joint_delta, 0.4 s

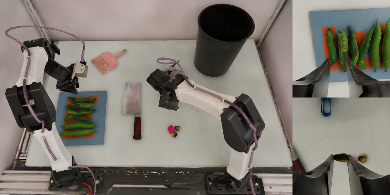R joints 44 106 81 -50 22 56, 303 -64 93, 44 -10 -89, -25 -97 -1, 23. L joints 13 114 102 -89 33 106, 352 323 149, -1 -57 -82, -100 0 1, 26. Camera -174 6 968, 51 3 -86, 2 -100 -2

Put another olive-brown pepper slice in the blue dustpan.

R465599626545571440489 L500500500500500500501
